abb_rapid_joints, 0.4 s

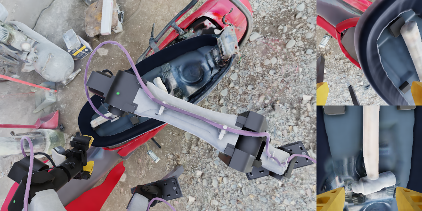R joints 48 123 130 -81 7 -49, 327 100 801, 28 12 -95, 95 8 29, 52. L joints 44 73 67 -69 21 -19, 221 362 781, 41 -10 -91, 78 -47 41, 88. Camera 134 -58 1317, 27 22 -94, -29 -91 -30
T_ROB_R: MoveAbsJ [47.9,123.0,129.9,-80.9,7.2,-48.8], vmax, fine, tool0;
T_ROB_R: g_MoveTo 52.5;
T_ROB_L: MoveAbsJ [44.0,73.4,66.9,-69.3,20.8,-18.9], vmax, fine, tool0;
T_ROB_L: g_MoveTo 87.6;

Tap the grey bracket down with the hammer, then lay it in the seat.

Stop;
